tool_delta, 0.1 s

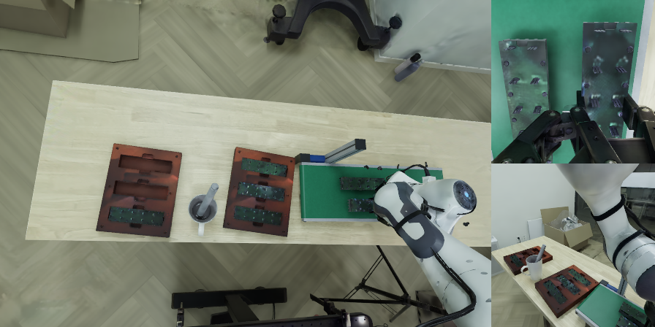R 602 911 64, -1 100 -1, 0 -1 -100, 40. Camera 1004, 18 96 20, 98 -18 0

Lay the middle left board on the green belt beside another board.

R501499511500501500460
